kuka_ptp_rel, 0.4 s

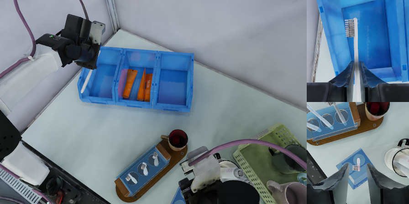R joints 40 69 71 -48 -12 -11, 221 -85 250, 40 59 -70, 83 -56 0, 27. L joints 10 103 88 -40 -11 2, 429 419 169, 54 27 -80, 25 -95 -16, 6. Camera 149 -28 770, 38 24 -89, 52 -86 -2

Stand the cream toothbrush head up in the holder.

R: PTP_REL {A1 -0.22, A2 9.32, A3 12.60, A4 3.04, A5 -4.86, A6 7.90}
R: GRIP(27.1)
L: PTP_REL {A1 -5.37, A2 -21.40, A3 -25.54, A4 21.19, A5 14.84, A6 10.99}
L: GRIP(0.0)
